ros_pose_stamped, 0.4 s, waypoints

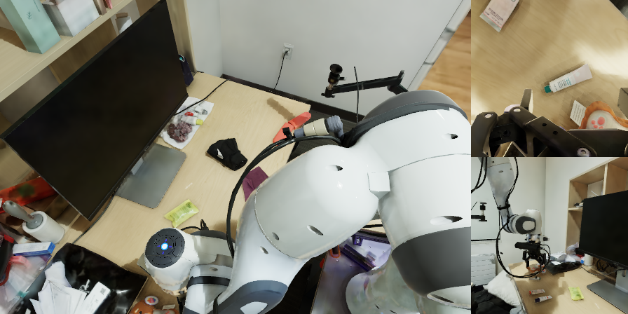R 463 185 79, 2 2 -100, -62 78 1, 88. Camera 279 276 921, 23 -52 -82, -91 -40 0
pose: {position: {x: 0.4629, y: 0.1850, z: 0.0786}, orientation: {x: -0.331, y: 0.943, z: 0.009, w: 0.013}}
gripper: {position: 0.0876}

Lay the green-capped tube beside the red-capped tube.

pose: {position: {x: 0.4688, y: 0.1912, z: 0.0694}, orientation: {x: -0.526, y: 0.850, z: -0.001, w: 0.001}}
